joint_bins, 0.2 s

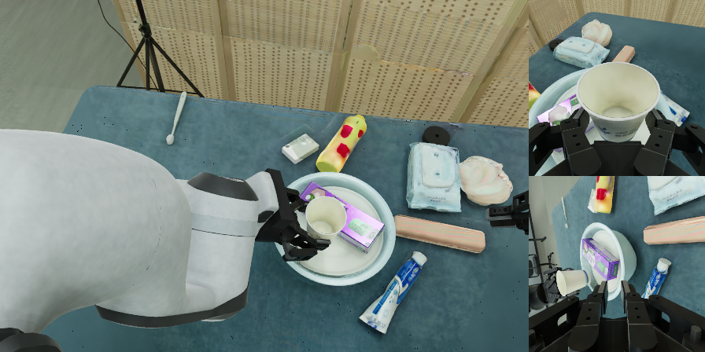R joints -63 0 33 -135 48 106 -91, 446 -318 238, 14 75 -65, -12 -63 -76, 17. L joints 8 -1 -30 -151 -107 140 99, 422 -18 171, 28 -77 -57, -94 -34 0, 63. Camera 90 34 847, 53 7 -84, 13 -99 0

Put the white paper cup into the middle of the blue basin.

128 128 128 128 128 128 128 52 128 141 129 131 121 130 143 191
